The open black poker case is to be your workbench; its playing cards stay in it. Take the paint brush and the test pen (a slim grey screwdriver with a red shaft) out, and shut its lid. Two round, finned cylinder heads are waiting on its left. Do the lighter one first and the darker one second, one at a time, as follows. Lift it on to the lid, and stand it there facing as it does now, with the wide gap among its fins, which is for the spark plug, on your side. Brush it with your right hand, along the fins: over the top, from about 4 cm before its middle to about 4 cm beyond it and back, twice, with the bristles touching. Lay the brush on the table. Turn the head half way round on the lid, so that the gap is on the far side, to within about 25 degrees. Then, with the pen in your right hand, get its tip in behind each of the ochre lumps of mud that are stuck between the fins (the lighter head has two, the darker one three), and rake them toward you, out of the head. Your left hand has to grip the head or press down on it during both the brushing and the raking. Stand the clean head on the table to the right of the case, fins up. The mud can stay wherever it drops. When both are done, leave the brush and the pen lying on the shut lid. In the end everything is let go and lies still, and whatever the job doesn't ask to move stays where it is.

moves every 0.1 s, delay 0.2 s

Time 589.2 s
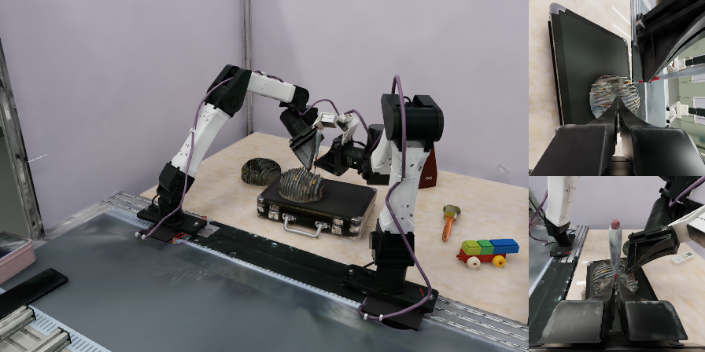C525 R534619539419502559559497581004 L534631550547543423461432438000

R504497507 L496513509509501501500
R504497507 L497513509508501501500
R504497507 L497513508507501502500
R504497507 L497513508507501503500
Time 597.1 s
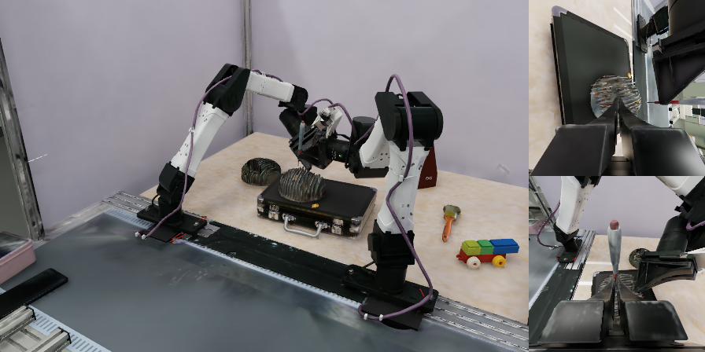C525 R522614540415500553553494585004 L534631550548544424460434437000

R504507514496504499497 L497512508507501503500
R504504513498504499497 L496513508506501503500
R504501513499504499497 L496513508506501503500
R504499513500504500497 L496512508506501503500
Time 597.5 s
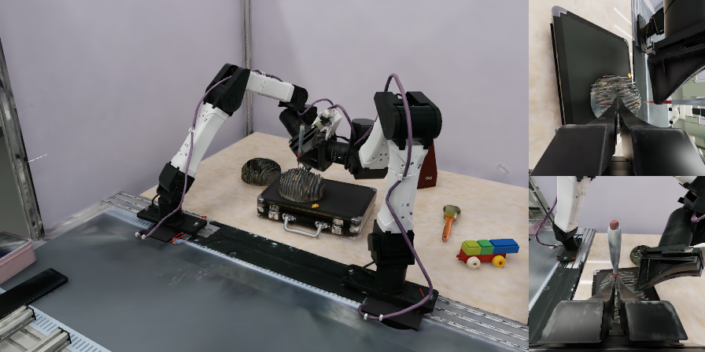C525 R522617540415502553553497585004 L534631550548544424460434437000

R504499513500504500497 L497512508506501503500
R503499513500504500497 L497513508507501503500
R503499512500503500497 L496512508506501503500
R502499508 L496513508506501503500
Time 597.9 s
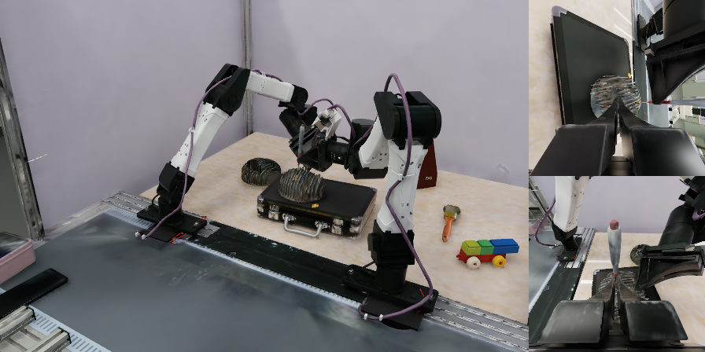C525 R523617540416502554554497584004 L534631550548544424460434437000

R502499504 L496513508506501503500
L497512508506501503500
L497513508506501503500
L497513508506501503500
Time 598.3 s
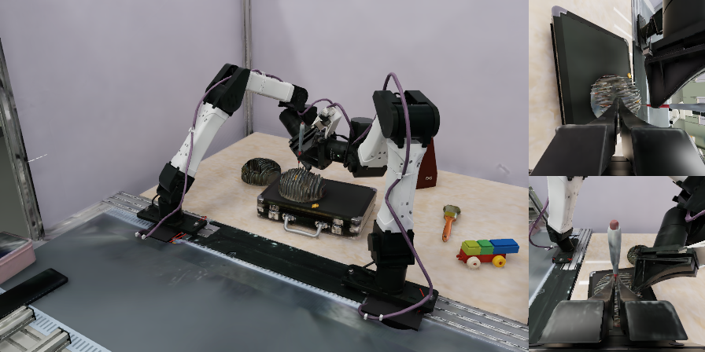C525 R523616543417502556555497583004 L534631550548544424460434437000

L496512508507501503500
L496512508506501503500
R500501500 L496513508506501503500
R499503500499500500497 L497512508506501503500
R499506500498500499497 L497513508506501503500
R499509500497500499497 L496513508506501503500
R499511501497500499497 L497512508507501503500
R499513501497500499497 L497513508506501503500
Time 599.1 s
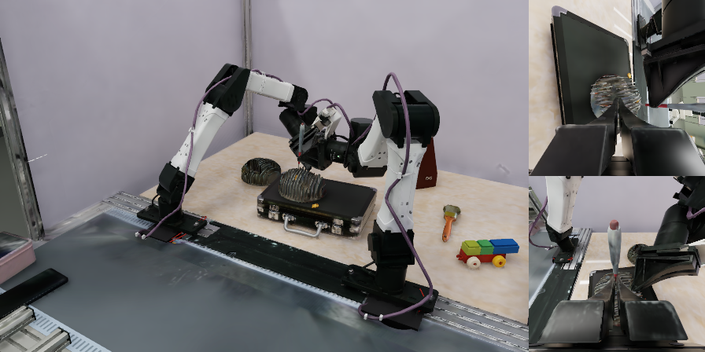C525 R523618543417503556556498583004 L534631550548544424460434437000

R499514502497500499497 L497513508506501503500
R499514501497500499497 L496512508506501503500
R499514500497500499497 L496512508506501503500
R498514499497499499497 L496513508506501503500
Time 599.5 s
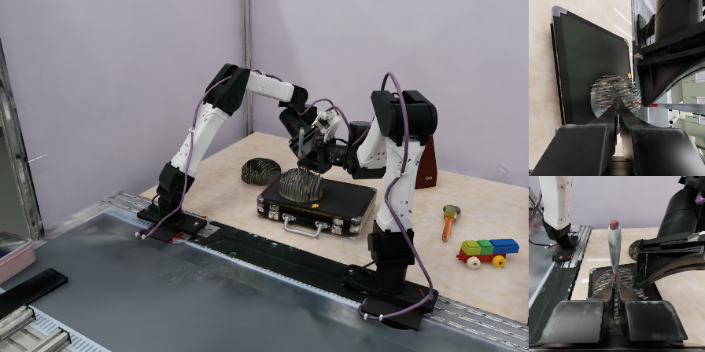C525 R523622543417506556556502583004 L534631550548544424460434437000

R497511494498497499497 L497512508506501503500
R495509489499495500497 L496513508506501503500
R494507485500493500497 L496513508506501503500
R492508481501491500497 L497513508506501503500
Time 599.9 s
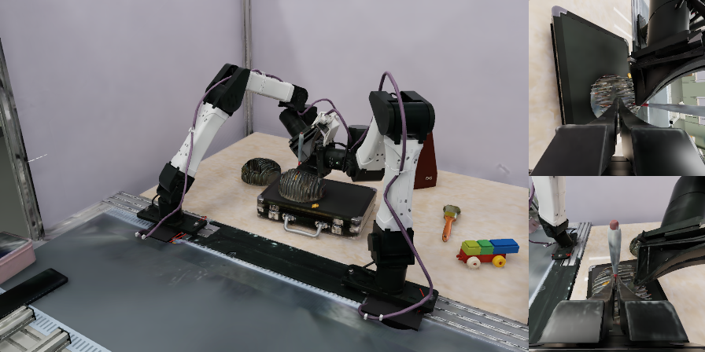C525 R523625544417508556556504583004 L534631550548544424460434437000

R491509477501490500497 L497513508506501503500
R491510475501490499497 L497512508506501503500
R491510473501489499497 L496513508506501503500
R490510470500488499497 L497512508506501503500
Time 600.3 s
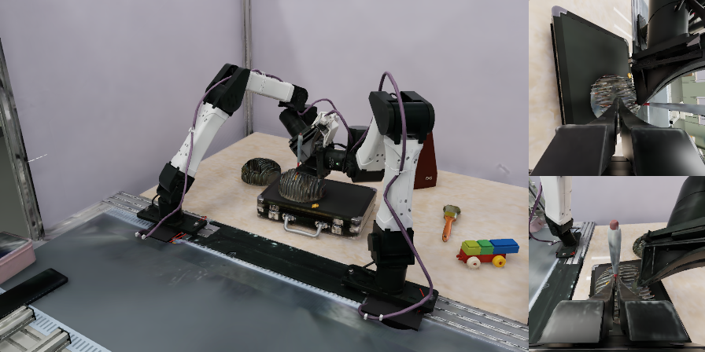C525 R522625542415508552553504585004 L534631550548544424460434437000

R489511466499486500497 L497513508506501503500
R488511463497485500497 L496513508506501503500
R487510461497484500497 L497512508506501503500
R486510460497483500497 L497513508507501503500
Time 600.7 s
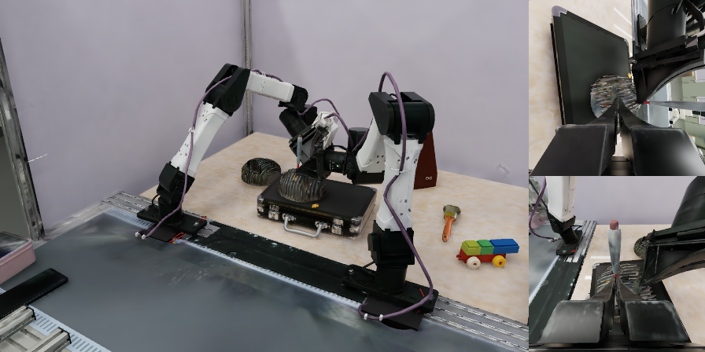C525 R522625540414507550550501587004 L534631550548544424460434437000

R485509458496483500497 L497513508507501503500
R485509457496482501497 L497513508506501503500
R486508460495484501497 L497512508507501503500
R486508460495484501497 L497513508507501503500
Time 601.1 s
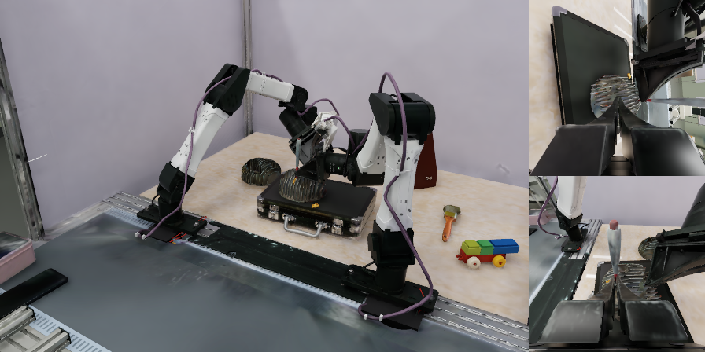C525 R521626536411507545545500589004 L534631550548544424460434437000

R486508461496484500497 L497513508506501503500
R485507460496484500497 L497513508506501503500
R485507460496484500497 L497513508507501503500
R486507462496485501497 L497512508507501503500
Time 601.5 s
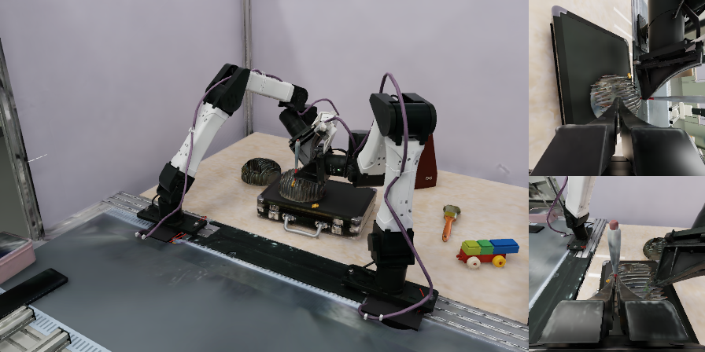C525 R519626533409507540540500592004 L534631550548544424460434436000

R491505470498488500497 L497513508506501503500
R494503476499491500497 L497513508506501503500
R495502479500493500497 L497513508506501503500
R496502482500494500497 L497512508506501503500
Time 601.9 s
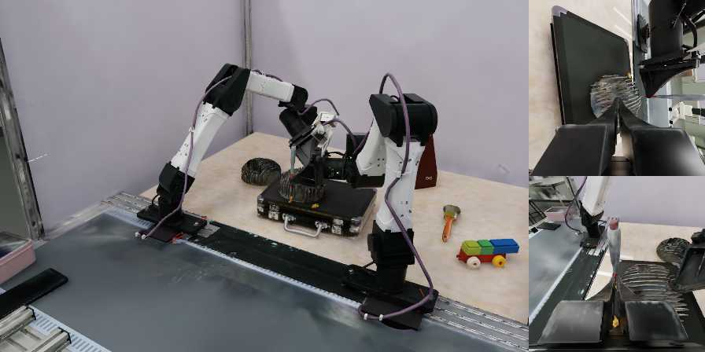C525 R516627527405508531531504595004 L534631550548544424460434436000

R496503483500495500497 L497513508506501503500
R496503484500495500497 L497513508506501503500
R496503485501495500497 L497512508506501503500
R497502487501496500497 L497512508506501503500
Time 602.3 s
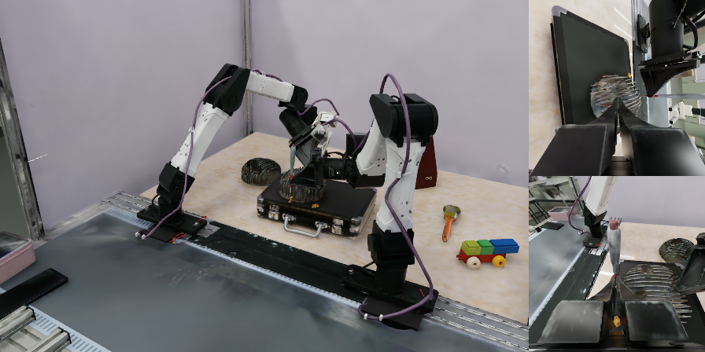C525 R516627526405508529530505595004 L534631550548544424460434436000

R498500492 L497512508506501503500
R499499497 L497513508506501503500
L497513508506501503500
L497513508506501503500
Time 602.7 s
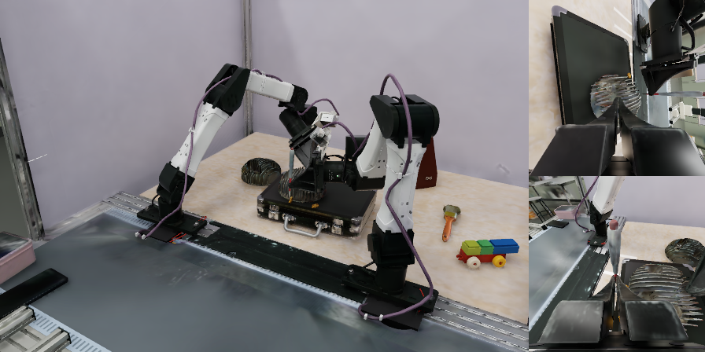C525 R515628522404508526526504596004 L534631550548544424460434436000

L497512508506501503500
L497513508506501503500
L497513508506501503500
R500485500 L498507504506501503500
R499471499 L499502501506501503500
R499470499 L499502501506501503500
R499461501 L500493501508501500500
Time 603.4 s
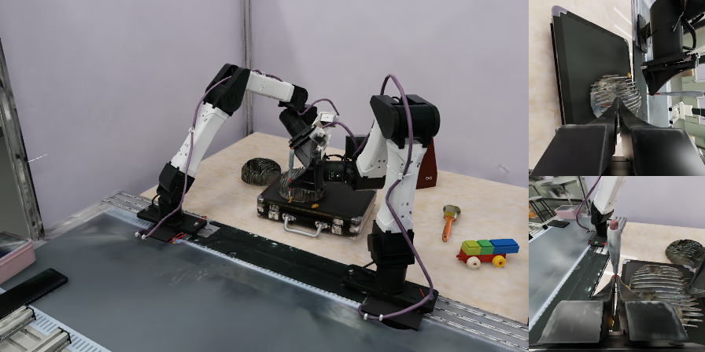C525 R515626521404508525526505597004 L534631550548544424460434436000

R499461502 L500484500509500497500
R505465503493504499497 L500476500509500495500
R512468504491507498497 L500468498508500493500
R525482507484512497497 L500462496505500491500
